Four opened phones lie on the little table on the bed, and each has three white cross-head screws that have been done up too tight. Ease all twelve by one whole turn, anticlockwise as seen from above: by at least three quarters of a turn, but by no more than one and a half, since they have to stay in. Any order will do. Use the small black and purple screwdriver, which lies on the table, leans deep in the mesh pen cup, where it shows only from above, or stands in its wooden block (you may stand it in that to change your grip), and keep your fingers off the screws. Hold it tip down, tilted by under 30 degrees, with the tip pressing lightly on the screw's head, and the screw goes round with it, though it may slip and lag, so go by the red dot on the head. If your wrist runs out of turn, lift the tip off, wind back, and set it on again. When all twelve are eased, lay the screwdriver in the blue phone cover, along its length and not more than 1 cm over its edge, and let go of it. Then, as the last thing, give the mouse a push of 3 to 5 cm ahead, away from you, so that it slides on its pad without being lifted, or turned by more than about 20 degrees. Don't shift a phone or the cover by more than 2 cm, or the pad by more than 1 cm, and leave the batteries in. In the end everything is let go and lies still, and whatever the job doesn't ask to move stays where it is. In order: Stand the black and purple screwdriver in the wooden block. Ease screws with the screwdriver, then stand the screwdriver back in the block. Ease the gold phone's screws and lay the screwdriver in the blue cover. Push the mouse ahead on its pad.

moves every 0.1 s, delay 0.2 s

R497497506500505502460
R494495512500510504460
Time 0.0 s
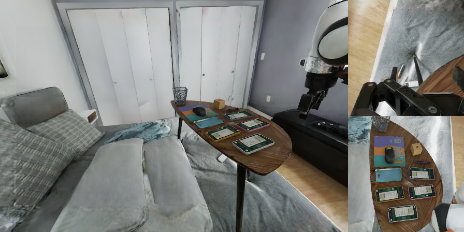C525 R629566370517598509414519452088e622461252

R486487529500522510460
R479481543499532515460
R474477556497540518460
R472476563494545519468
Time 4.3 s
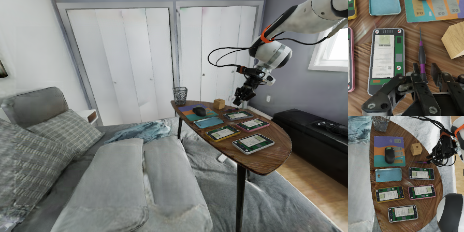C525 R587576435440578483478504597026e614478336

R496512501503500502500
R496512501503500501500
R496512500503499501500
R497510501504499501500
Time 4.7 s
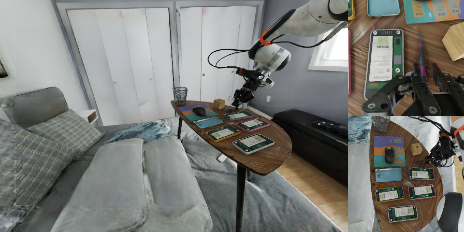C525 R585579435438577483478504597026e614479337

R498508501504500501500
R500506501504500500500
R500505501504500500500
R500505500503500500500
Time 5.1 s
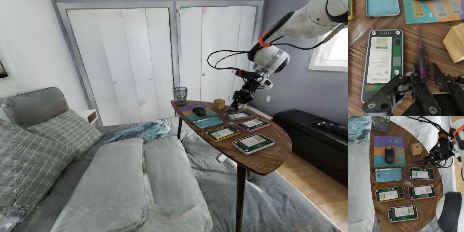C525 R585580435437576483477504597026e614480338

R500505500503500500500
R500504499
R501502499
hold
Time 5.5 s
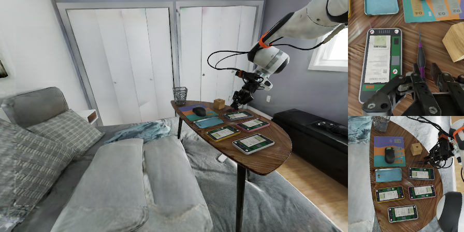C525 R585581435437576484477502597026e615480338

R500498498
R500497498
R500497498
R500497499
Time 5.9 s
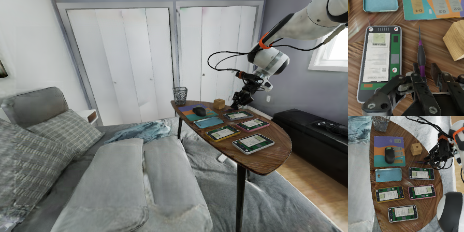C525 R585582435437576484477501597026e615480338

R500498499
hold
hold
hold
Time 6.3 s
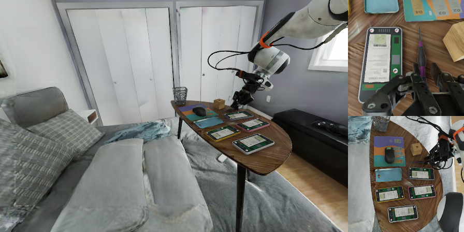C525 R585581435437576485477501597026e615479337

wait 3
R500501501
R499502501
R499505500
R498507500
R498509500
R498510501
R498510501
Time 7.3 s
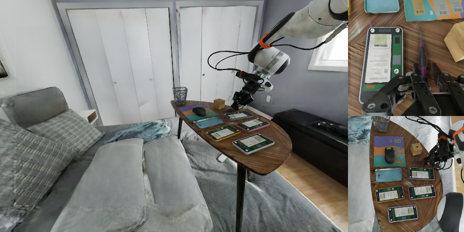C525 R585582435437576485477501597026e615479337

R498509502
R498507503
R499506503
R499506504
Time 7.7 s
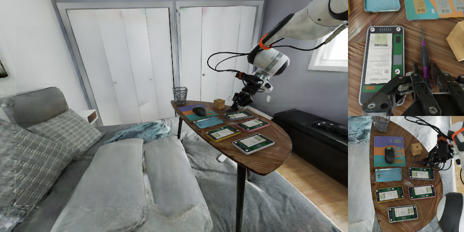C525 R584583434437576485478501597026e615479337

R499505504
R499505503
R499505503
R499504503
R499502503
R500501503
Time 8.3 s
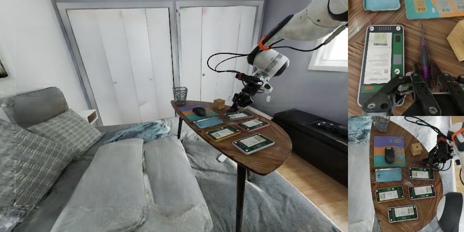C525 R584584434437576485477501597026e615480337

R500501503
R500501502
hold
hold
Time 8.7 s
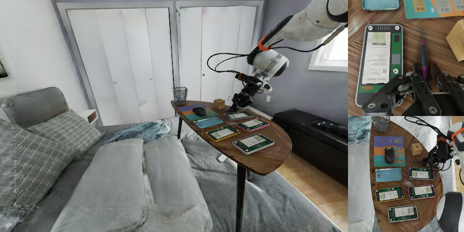C525 R584584435437576485477500597026e614480338

R500500500
hold
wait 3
R500500499500500500474
R500500499500500500474
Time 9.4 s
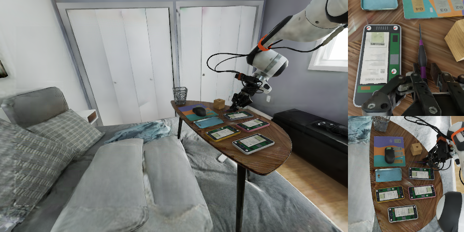C525 R584584435437576485477500597026e614480338

R500500499500500500477
R501500499500500500487
R501500500500500500490
R501500499500500500490
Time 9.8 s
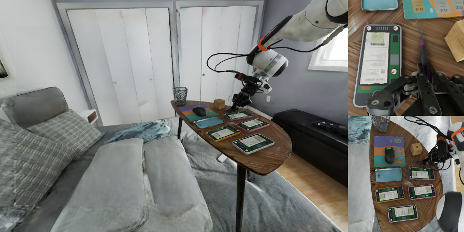C525 R584584435437576485477500597011e614480338

R501500500500500500490
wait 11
R500496499
R500491499500500499490
R500480499501500497490
R499469499501500495490
R498458500502500491490
R498451500503500487490
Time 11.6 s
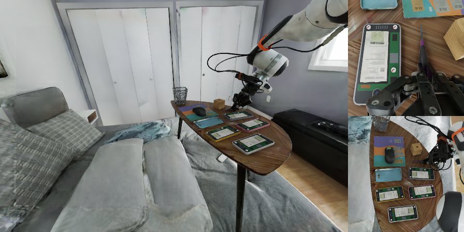C525 R585583436438577486477500597011e614479337

R497449501505500482490
R497451503506500479490
R497455506507501476490
R497459508508501475490
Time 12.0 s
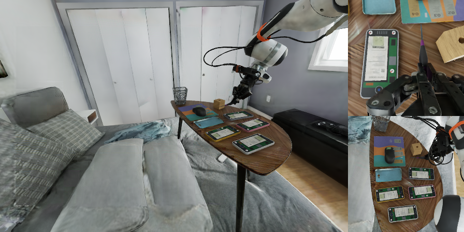C525 R584570438453587488475500597011e611475332

R496461509509501474490
R496462509509501474490
R495463510509501474490
R494463510509501475490
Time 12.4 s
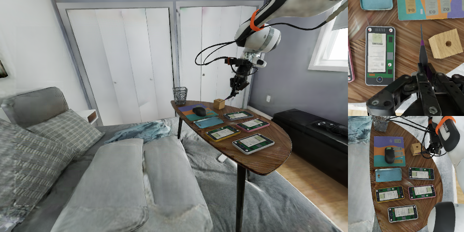C525 R583562441475597494474500597011e607472328

R493465510509501475490
R492467510509501475490
R491472508508500475490
R490476507508500475490
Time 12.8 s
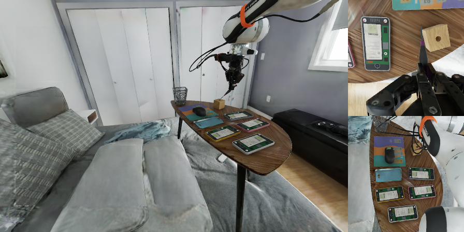C525 R581553444501600502473498596011e602471325

R490481508507500475490
R489485509507501474490
R489488510507501474490
R487489511507501474490
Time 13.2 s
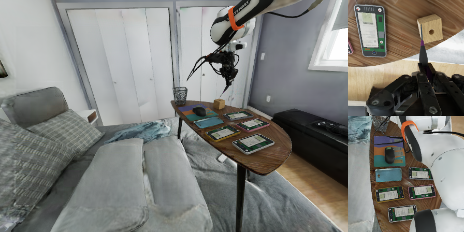C525 R577548445526596510471498596011e596472325

R486490512507501474490
R486490512508501474490
R486493512507501475490
R488495511507501478490
